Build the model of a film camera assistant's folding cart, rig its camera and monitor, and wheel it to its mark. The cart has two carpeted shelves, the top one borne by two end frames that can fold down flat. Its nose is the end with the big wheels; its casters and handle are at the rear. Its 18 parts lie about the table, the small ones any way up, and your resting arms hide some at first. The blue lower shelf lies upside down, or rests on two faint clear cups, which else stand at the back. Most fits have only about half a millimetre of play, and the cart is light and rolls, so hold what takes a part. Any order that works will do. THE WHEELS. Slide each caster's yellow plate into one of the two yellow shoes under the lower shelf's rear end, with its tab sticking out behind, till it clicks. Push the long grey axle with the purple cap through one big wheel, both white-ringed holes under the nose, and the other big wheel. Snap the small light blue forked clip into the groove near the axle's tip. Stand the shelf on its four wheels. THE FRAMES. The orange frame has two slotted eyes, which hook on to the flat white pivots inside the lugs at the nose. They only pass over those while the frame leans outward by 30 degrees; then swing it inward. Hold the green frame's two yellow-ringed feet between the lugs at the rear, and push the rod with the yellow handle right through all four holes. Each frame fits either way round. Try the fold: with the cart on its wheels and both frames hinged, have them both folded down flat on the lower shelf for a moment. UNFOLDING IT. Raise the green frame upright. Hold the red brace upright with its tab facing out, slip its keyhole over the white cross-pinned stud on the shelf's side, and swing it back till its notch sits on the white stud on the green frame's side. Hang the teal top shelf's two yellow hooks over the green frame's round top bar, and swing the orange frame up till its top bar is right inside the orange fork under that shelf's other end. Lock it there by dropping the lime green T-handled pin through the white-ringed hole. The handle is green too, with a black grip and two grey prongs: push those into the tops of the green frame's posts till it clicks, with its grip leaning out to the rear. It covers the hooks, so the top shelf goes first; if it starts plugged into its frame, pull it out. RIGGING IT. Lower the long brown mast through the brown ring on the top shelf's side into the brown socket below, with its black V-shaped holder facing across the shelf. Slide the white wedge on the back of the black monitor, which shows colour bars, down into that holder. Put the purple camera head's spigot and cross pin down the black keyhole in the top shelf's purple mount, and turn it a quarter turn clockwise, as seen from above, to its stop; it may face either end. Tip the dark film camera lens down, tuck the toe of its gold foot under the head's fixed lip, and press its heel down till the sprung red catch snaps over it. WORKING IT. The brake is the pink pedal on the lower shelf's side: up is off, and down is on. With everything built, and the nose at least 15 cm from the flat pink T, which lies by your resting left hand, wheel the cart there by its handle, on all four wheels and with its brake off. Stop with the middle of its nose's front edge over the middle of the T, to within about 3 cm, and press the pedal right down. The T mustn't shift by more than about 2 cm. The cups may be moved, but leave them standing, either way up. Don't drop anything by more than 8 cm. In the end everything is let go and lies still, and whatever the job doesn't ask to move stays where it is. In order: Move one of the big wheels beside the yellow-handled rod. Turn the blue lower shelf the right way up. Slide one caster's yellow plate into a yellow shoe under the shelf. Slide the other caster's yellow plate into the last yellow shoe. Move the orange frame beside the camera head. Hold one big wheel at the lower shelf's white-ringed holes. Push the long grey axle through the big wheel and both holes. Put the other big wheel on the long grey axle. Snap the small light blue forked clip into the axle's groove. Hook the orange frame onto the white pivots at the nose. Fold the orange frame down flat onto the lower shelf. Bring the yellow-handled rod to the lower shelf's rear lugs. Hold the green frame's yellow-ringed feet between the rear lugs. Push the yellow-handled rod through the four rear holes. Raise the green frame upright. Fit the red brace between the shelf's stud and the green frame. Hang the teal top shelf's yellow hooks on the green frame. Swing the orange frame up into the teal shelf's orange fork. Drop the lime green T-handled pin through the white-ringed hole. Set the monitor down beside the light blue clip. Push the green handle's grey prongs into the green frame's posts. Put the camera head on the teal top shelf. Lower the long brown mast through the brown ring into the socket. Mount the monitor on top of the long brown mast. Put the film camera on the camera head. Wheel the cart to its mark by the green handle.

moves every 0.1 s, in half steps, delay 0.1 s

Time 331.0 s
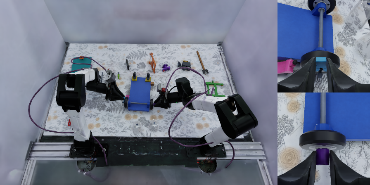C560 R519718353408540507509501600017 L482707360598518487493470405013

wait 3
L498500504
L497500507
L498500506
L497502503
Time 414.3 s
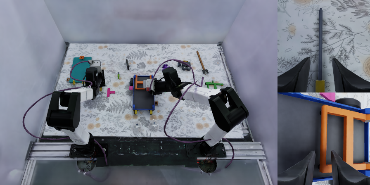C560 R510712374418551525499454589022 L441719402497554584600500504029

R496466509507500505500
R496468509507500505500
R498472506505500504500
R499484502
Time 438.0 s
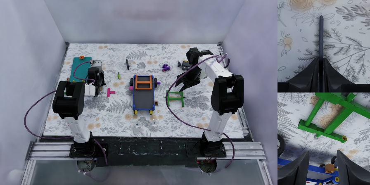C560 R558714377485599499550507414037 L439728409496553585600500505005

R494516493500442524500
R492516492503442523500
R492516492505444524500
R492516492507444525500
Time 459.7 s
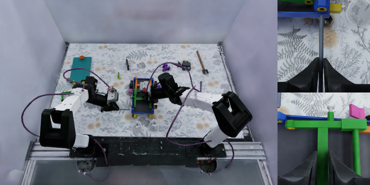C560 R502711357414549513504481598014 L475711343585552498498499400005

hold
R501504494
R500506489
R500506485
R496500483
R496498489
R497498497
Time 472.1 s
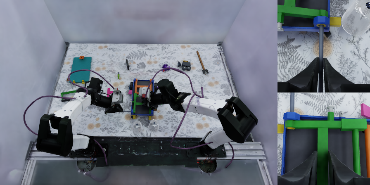C560 R502711350414550515506481598014 L481710340585553497498498400005

L505502498
L505502498
L505502498
hold
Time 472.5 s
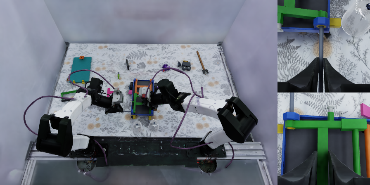C560 R502711350414550515506481598014 L481710340585552498498499400005

hold
hold
hold
hold
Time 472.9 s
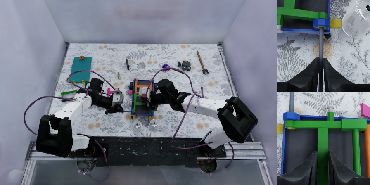C560 R502711350414550515506481598014 L482711340585552498498499400005

hold
L510500498
L520500498
L529500497
L527500499
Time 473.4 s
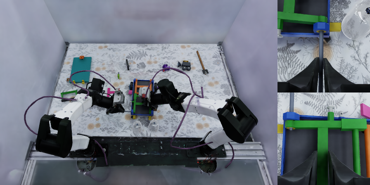C560 R502711350414550514505482598014 L484711340586551497496499400005

L522500501
L514500504
L514500504
L514500504
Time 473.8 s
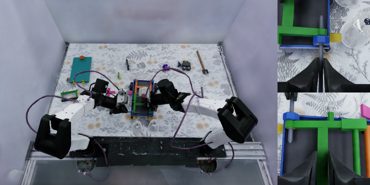C560 R501711349414549514505482598014 L488711339586551496496498400005

L515500505
L512500503
L507500505
L502500505
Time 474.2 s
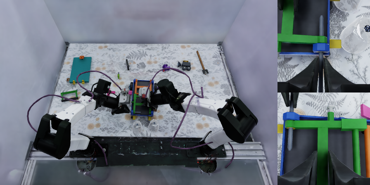C560 R501711349414549514505482598014 L490711339586551496496498400005

L498500506
L498500506
L498500506
L498500504
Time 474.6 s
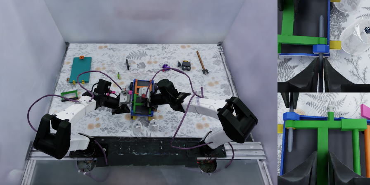C560 R501711349414549514505482598014 L490711339586551496497497400005

L498500506
L498500504
L498500504
hold
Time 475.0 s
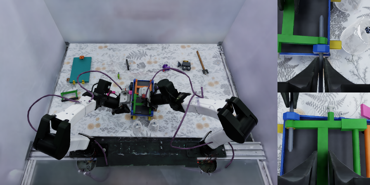C560 R502711349414550514505482598014 L490711339586551497498498400005

hold
hold
L499500502502500501540
L499500502502500501540
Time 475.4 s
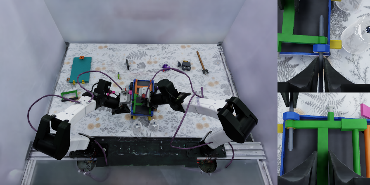C560 R502711349414550514505482598014 L490711340586552497498498400010

L499500502502500501540
L500500500500502500512
L501500498500502500509
hold
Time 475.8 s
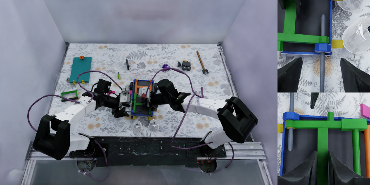C560 R502711349414550514505482598014 L490711340585552498498499400054

hold
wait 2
L490492498
L480484500500500496500
L456476501500500491485
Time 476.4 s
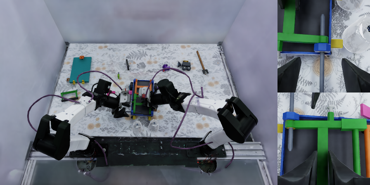C560 R502711349414550514505482598014 L489711339585553497497499400054

L442466503499500487485
L451468498499502487489
L459474489497506486500
L467486481496508485500
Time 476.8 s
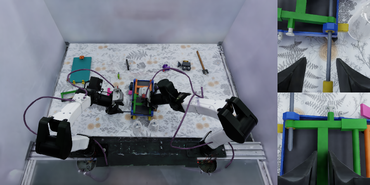C560 R502711349414550514505482598014 L481707342586550501500502400040

L465490485493504486500
L471490487495504487500
L480486487497504486500
L488486488497504488500
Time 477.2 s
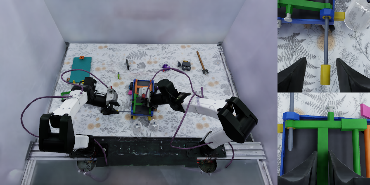C560 R502711349414550514505482598014 L475708342588548499499501400040

L490486489497502488500
L491486492495500487500
L487486494495498487500
L485486495495498487500
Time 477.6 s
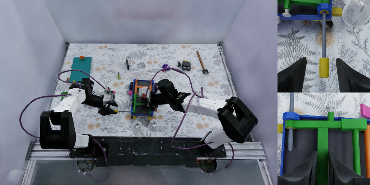C560 R502711349414550514505482598014 L473708341588547499498502400040

L489486495494498489500
L495484496496498489500
L501484494495498491500
L504486495495498491500
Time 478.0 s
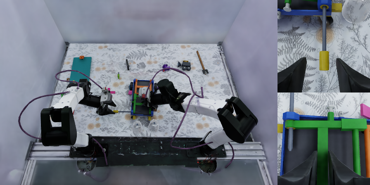C560 R502711349414550514505482598014 L471708341589546498497502400040

L503486497493498491500
L503486497493496491500
L503488499494496493500
L502492496496498494500
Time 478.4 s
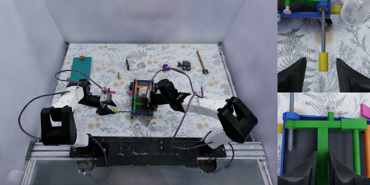C560 R502711349414550514505482598014 L471706341590543498498501400040

L501496498
hold
hold
hold
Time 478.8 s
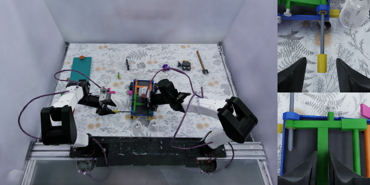C560 R502711349414550514505482598014 L471706340591541498498499400040

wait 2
L504512502
L506518501
L509524500
L509526495
L508528492
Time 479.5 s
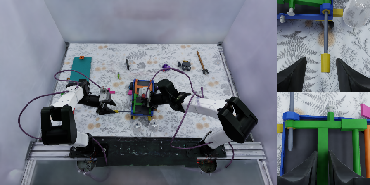C560 R502711349414550514505482598014 L471707342591542499499502400040

L508528492
L508530492
L507532490
L507528490
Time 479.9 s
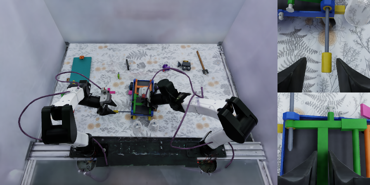C560 R502711349414550514505482598014 L471710342591542500499502400040

L507520490
L507516490
L507512490
L506512487493500501500
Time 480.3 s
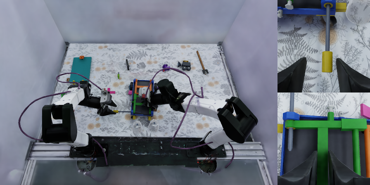C560 R502711349414550514505482598014 L471711342591542500499503400040

L506512485493500501500
L506510487
L502506494
hold
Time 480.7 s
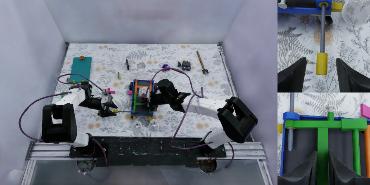C560 R502711349414550514505482598014 L472712340591542498499499400040

hold
hold
hold
L500498500502502501460
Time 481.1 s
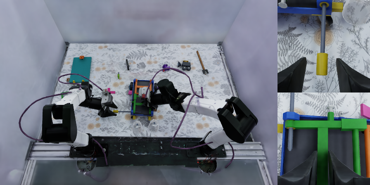C560 R502711349414550514505482598014 L472712341591542499499499400040

L500498500502502501460
L500500500502500501473
L500500500502500501486
L500500500502500501486
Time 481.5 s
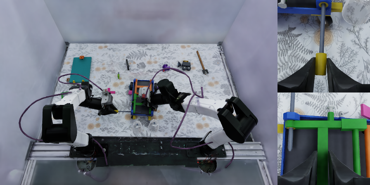C560 R502711349414550514505482598014 L472712341591542499499499400014

L500500500502500501487
hold
hold
hold
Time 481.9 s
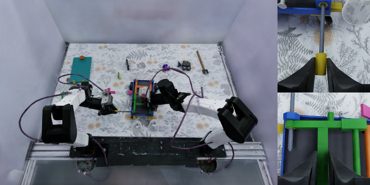C560 R502711349414550514505482598014 L472712341591542499499500400014

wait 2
L501498503500502500490
L502496505500506500490
L508496506
L515496505
L523496503
L529496504
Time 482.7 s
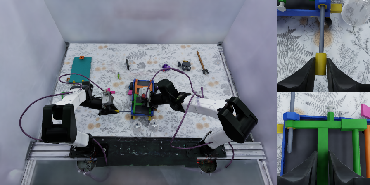C560 R502711349414550514505482598014 L474712340590542497496500400013

L531496505
L529498504
L524500504
L520500504
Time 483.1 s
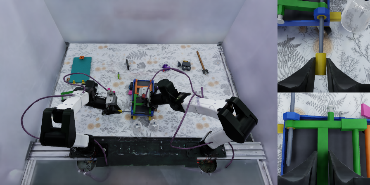C560 R502711349414550514505482598014 L478712340590543496495501400013

L518500503
L520500504
L522500505
L522500505
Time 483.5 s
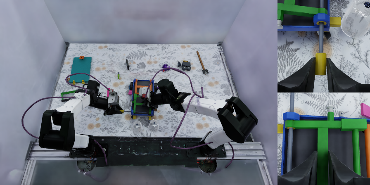C560 R502711350414550514506482598014 L481712340590543496496499400013

L515500505
L508500506
L505500504
L504500506
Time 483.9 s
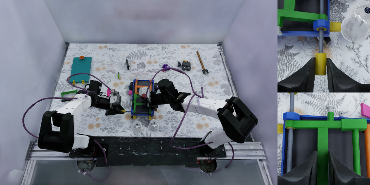C560 R502711350414550514506482598014 L482712340590543496497498400013

L504500506
L504500506
L504500506
L502500505
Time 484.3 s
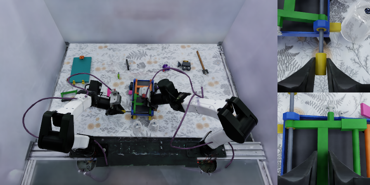C560 R502711350414550514506482598014 L482712340590543496497498400013

L503500503
hold
hold
hold
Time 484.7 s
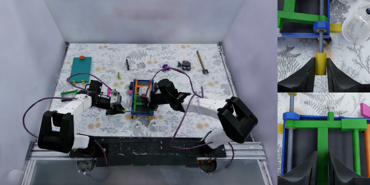C560 R502711350415550515506482598014 L483712340590543497497499400014

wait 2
L499500502501500503490
hold
L499498502500500504490
L499498502501502507490
L499498502501502507490
L499496502500502509490
L497498503499500506490
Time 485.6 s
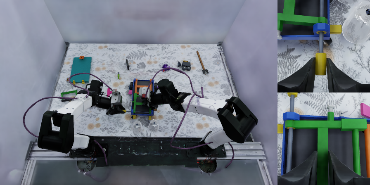C560 R502711350414550514506481598014 L483712340590544496495500400014

L495498502
L495498502
L497498503
hold
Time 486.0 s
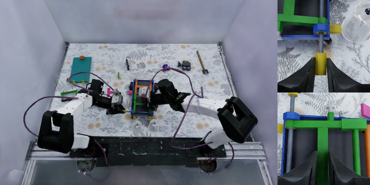C560 R502711350414550514506482598014 L483712340589546495495499400014

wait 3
L504500502
L508500501
L513500501
L514500502
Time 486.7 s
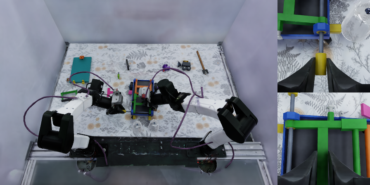C560 R502711350414550514506482598014 L483712340589546495495499400014

L516500503
L516500503
L519500502
L522500501
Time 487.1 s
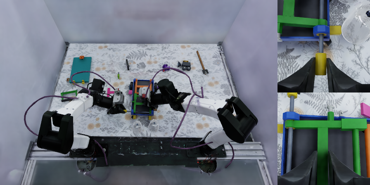C560 R502711350415550515506481598014 L484711341588547496496499400014

R497498497 L518500499
R494498498 L513500501
R494498498 L511500500
R496498498 L506500501
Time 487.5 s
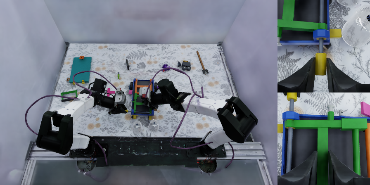C560 R502711350415550515506482598014 L486711340588547495495498400014

R496498498 L506500501
R496498498 L504500502
R496498498 L504500502
hold
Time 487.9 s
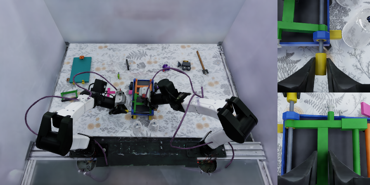C560 R502711350415550515506482598014 L486712340588547496496500400014

hold
hold
hold
hold
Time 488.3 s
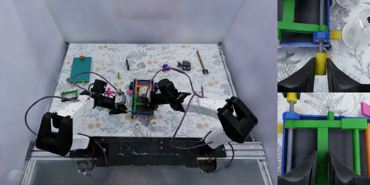C560 R502711350415550515506481598014 L487712340589546496496500400013

hold
L506500501
L511500500
L515500500
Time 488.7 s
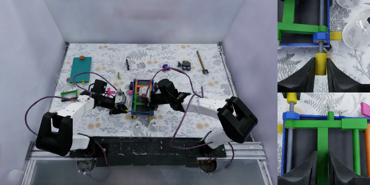C560 R502711350415550515506481598014 L487712340589546496496499400013

L517500501
L517500501
L516498503
L509498504
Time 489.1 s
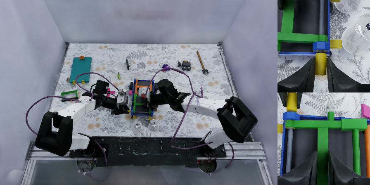C560 R501711350415550514506482598014 L490712340589545495495499400014

L502498505
L502498505
L502498505
L500500504
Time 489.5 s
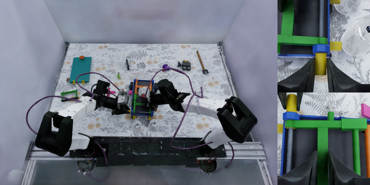C560 R501711350415550515506482598014 L490712340589545495495498400014

L500500504
L500500504
L500500504
L500498504
L500500504
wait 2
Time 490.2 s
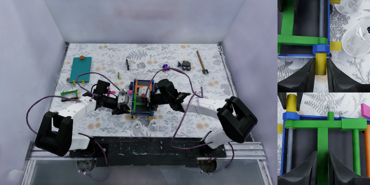C560 R502711350415550515506482598014 L490712340589545495495499400014

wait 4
L501500503
L506500502
L504500502
L504498502
